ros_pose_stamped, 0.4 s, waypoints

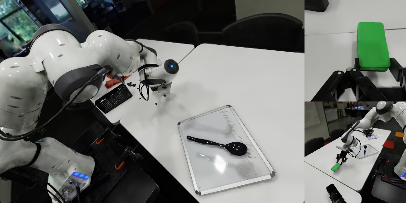R 616 108 81, 10 74 -67, 99 -14 -1, 54. Camera 222 -619 684, 30 71 -64, 66 -64 -40
pose: {position: {x: 0.6155, y: 0.1081, z: 0.0811}, orientation: {x: -0.690, y: -0.599, z: -0.304, w: 0.270}}
gripper: {position: 0.0544}

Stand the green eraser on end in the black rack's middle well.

pose: {position: {x: 0.5380, y: 0.2092, z: 0.1707}, orientation: {x: -0.754, y: -0.637, z: -0.118, w: 0.108}}
gripper: {position: 0.0141}
